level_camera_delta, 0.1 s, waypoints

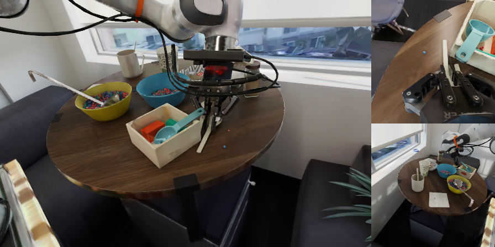R 27 336 430, -22 81 -54, -92 1 39, 15. Camera 354, -7 60 80, 99 11 0

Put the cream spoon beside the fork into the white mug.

R500500500501501501513
